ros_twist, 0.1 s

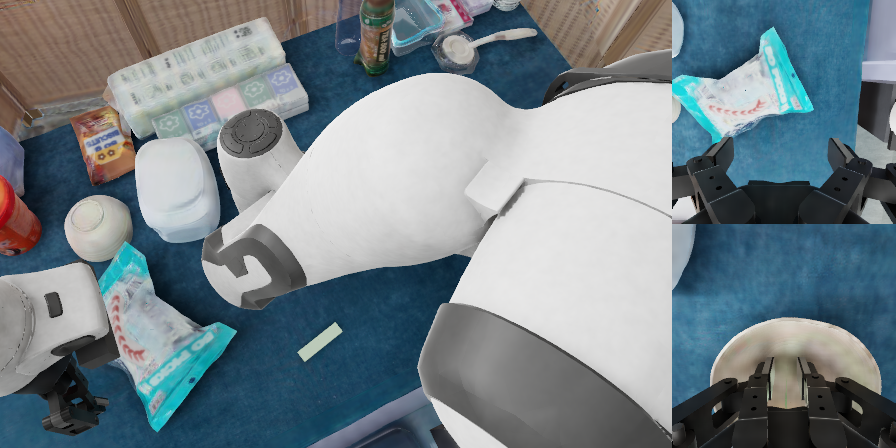R 448 -39 32, 0 0 -100, 1 -100 0, 22. L 318 223 245, 0 0 -100, -100 0 0, 82. Camera 136 4 836, 35 -16 -92, -42 -91 0

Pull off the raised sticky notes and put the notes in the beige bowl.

right_twist: {linear: {x: 0.000, y: 0.000, z: 0.000}, angular: {x: 0.00, y: 0.00, z: 0.00}}
right_gripper: {position: 0.022}
left_twist: {linear: {x: 0.000, y: 0.000, z: 0.000}, angular: {x: 0.00, y: 0.00, z: 0.00}}
left_gripper: {position: 0.082}
